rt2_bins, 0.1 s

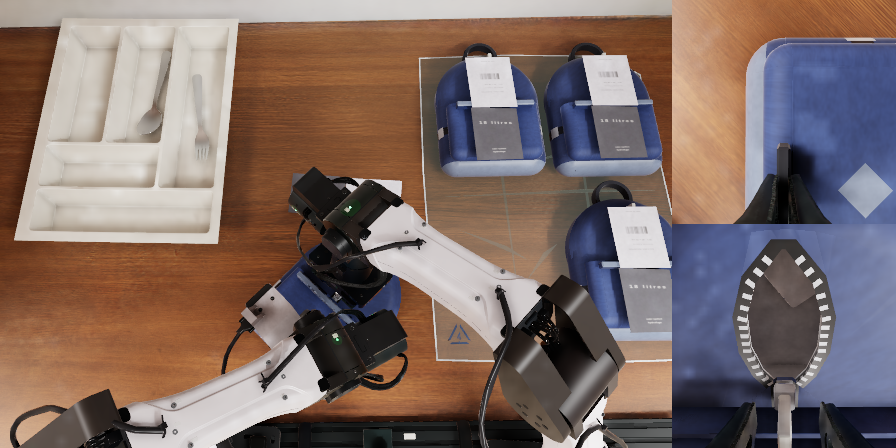R 234 67 83, -16 13 -98, -66 -75 1, 32. L 153 138 88, 27 33 -90, 76 -65 -1, 6. Camera 59 55 896, 32 3 -95, 5 -100 -2

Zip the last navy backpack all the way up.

0 128 128 128 127 129 128 179 128 128 128 128 128 128 255
